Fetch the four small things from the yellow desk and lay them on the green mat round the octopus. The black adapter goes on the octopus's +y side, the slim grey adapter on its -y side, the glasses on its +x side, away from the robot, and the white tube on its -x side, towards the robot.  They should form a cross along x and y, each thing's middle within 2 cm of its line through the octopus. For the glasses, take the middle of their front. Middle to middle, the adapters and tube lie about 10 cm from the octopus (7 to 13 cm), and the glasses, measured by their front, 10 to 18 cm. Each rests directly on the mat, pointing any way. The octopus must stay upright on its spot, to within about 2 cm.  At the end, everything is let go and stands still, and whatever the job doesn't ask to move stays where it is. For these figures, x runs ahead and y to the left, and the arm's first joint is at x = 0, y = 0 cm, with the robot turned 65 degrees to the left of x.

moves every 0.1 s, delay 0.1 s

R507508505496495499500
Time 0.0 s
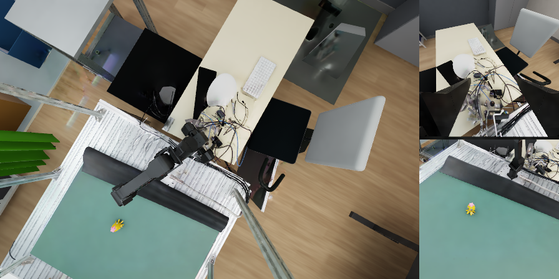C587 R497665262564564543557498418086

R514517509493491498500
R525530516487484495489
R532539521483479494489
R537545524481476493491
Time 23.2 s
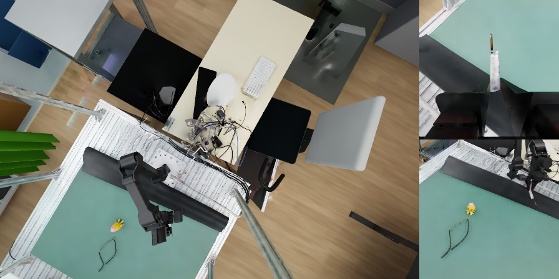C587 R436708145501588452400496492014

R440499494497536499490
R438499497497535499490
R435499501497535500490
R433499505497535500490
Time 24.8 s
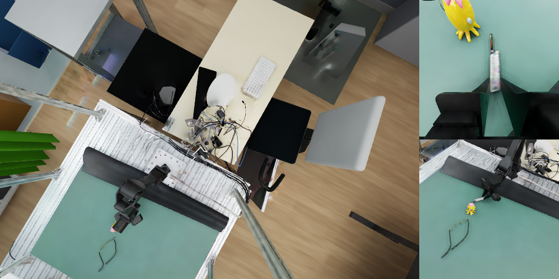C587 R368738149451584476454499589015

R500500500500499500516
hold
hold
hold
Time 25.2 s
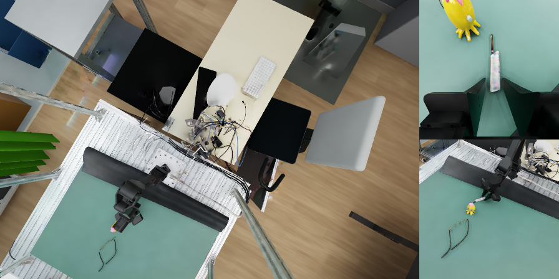C587 R368739149452584476453499588030

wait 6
R505490503
R510480505
R515460511
R516445515
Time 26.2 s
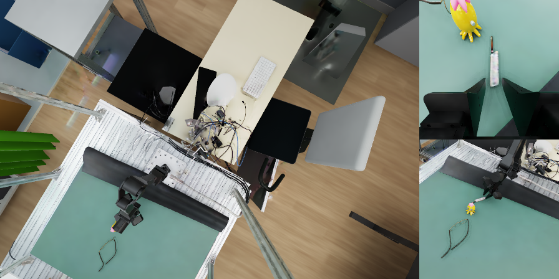C587 R371730151451584475453499588030

R529440512500494500500
R541442506500488500500
R556463495502477501500
R564482486504469501500
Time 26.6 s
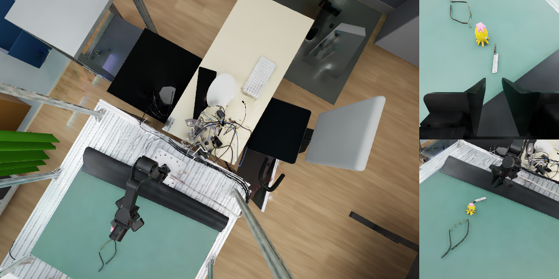C587 R387709153456584468439498580030

R564495484505466502505
R559498486506466503505
R555500490507465504500
R552500492507465505500
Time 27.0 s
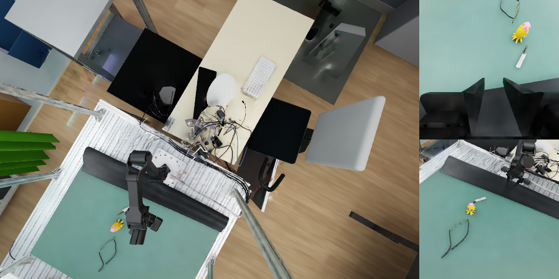C587 R411707147472586457409490541034

R549500496507466507500
R548500498507466508500
R546500501507466508500
R543501503507467508500
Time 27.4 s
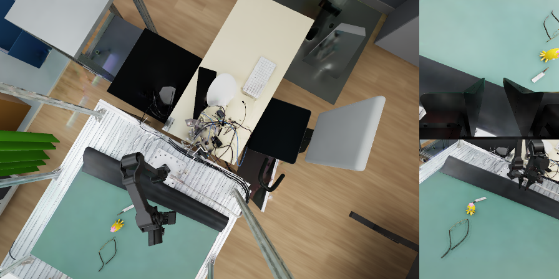C587 R430707147485588455402480493034

R541501506507467509505
R540500508506466510505
R538501511506466510500
R537501512506466510500
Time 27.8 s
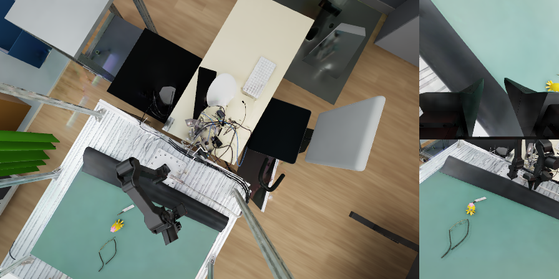C587 R446707150495591458420471447039

R535500514505466510500
R533500516505466510500
R531500518504467510500
R531500520504466510500
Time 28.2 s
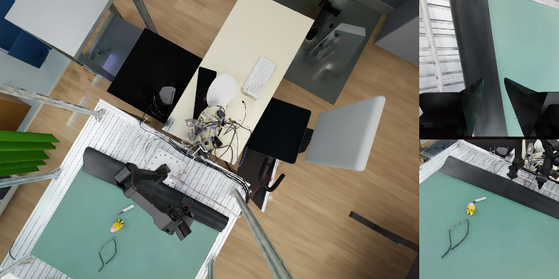C587 R459707156501593464457468415039

R530501523504466510500
R529501524504466510500
R527500526503466510505
R526500527502466509505
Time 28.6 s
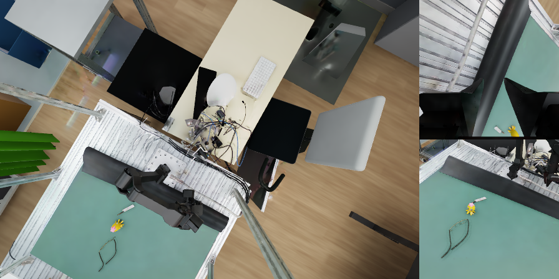C587 R469708164504595470499470405039

R524501530502465509500
R523501532502465509500
R523500534502465509500
R522500535501466508500
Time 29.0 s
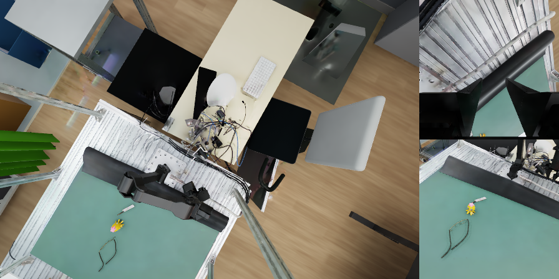C587 R479708176506597476547476415043

R521500538501465508500
R520500540501465508500
R519500543501465508500
R518500545500465507500
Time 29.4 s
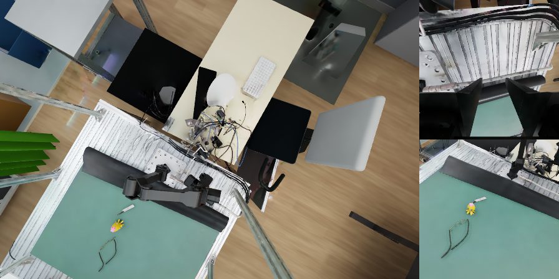C587 R487708191506598481584485447043

R517500550500465506505
R516500553500465506505
R516500559499465505505
R515500563499465505500
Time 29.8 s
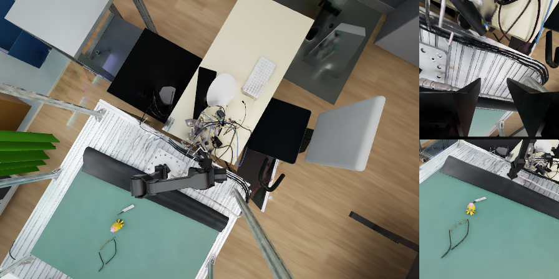C587 R495708214506599485600494500048

R515503569499467504500
R516506573499469504500
R517518570499474502500
R519527565500479501500
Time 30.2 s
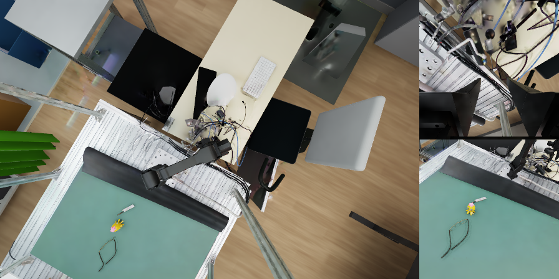C587 R501710238507599487593499538048

R520540550500487501500
R522546537500493500500
R517541520
R512530511
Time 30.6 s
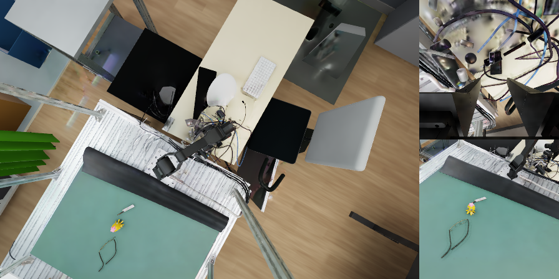C587 R508726257508599488585499553048

R506514504
R502505501
hold
hold
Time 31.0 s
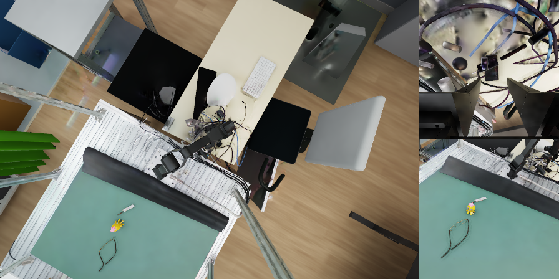C587 R510732258508599488585500553048

R504507494497499498500
R507515489495498497500
R508523489495499497500
R506528492497499499500
R503525495
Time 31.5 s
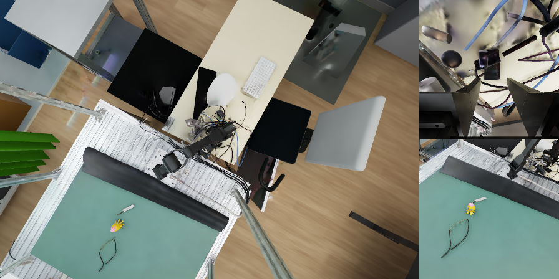C587 R513740255511598483584500554048

R502521497
R502516498
R501514498
R500508499500500500460
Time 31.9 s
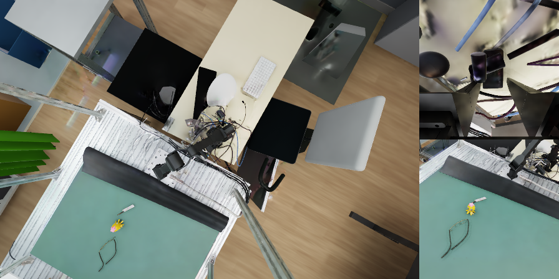C587 R513747253511598483584500555048

R500503500500500500460
R500500500500500500465
R500500500500500500467
R500500500500500500467
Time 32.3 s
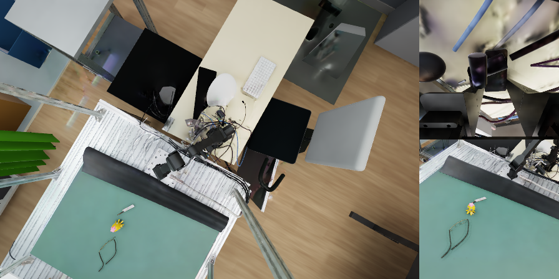C587 R513747253511598483584500555034

R500500501500500500467
R507499497
R516498494
R520498500
R520498508
